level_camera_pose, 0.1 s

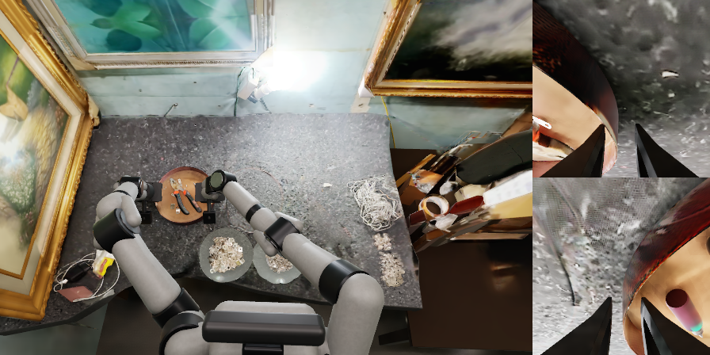R -197 1138 546, -1 96 27, -100 -1 -2, 22. L -414 1138 556, 1 93 36, -100 1 0, 23. Camera 1160, 0 88 48, 100 0 0
R451785387499596527400499498022 L397784389501593536400501500023

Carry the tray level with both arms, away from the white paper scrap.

R451782387498596527400499498024 L397782389502593536400501501024
